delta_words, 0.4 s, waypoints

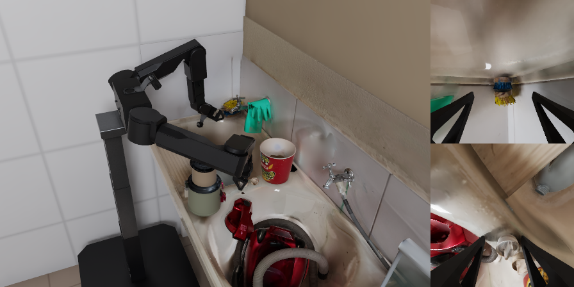R 124 1127 1322, -1 100 -1, 32 2 95, 62. L 8 1083 1877, 59 62 53, -67 1 74, 99. Camera 1393, 0 56 83, 100 0 0

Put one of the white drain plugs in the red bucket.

R right 4 up 3 away 3 tipaway 1 close 58 L right 0 tipaway 0 open 1
